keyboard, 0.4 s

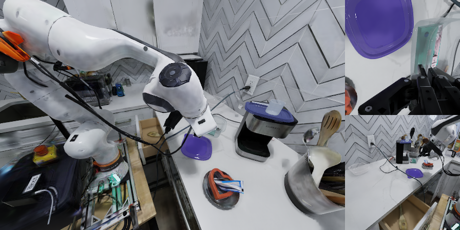R 146 342 375, 41 82 39, 42 -55 72, 7. Camera 515, -1 57 82, 100 2 0

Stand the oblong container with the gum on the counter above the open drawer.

> a17 r3 w43 k1 e2 x7
